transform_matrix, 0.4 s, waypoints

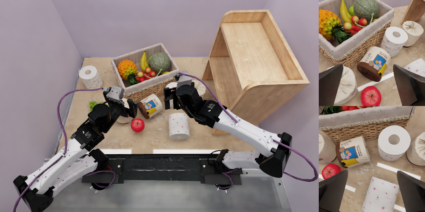R 269 -56 258, 81 34 -48, 33 -94 -10, 84. L 248 148 266, 89 -42 -17, -41 -91 11, 84. Camera -159 8 945, 48 0 -88, 0 -100 0
right matrix: 0.484 0.332 0.810 0.269 0.082 -0.938 0.336 -0.056 0.871 -0.097 -0.481 0.258; gripper: 0.084
left matrix: 0.202 -0.406 0.891 0.248 0.031 -0.907 -0.420 0.148 0.979 0.113 -0.170 0.266; gripper: 0.084

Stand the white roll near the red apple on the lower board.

right matrix: 0.505 0.445 0.740 0.294 0.238 -0.896 0.376 -0.052 0.830 -0.014 -0.558 0.232; gripper: 0.070
